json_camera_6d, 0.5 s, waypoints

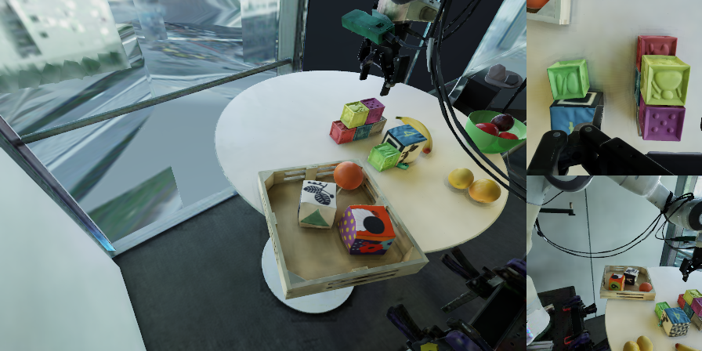R 294 -238 685, 0 69 72, -34 -68 65, 87. Camera 518, 0 -69 -72
{"arm": {"position": [0.294, -0.238, 0.685], "rotation": [-0.940, 0.246, -0.236, -0.341, -0.678, 0.651], "gripper": 0.087}}

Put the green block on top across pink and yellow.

{"arm": {"position": [0.346, -0.102, 0.677], "rotation": [-0.900, 0.316, -0.301, -0.437, -0.651, 0.620], "gripper": 0.087}}
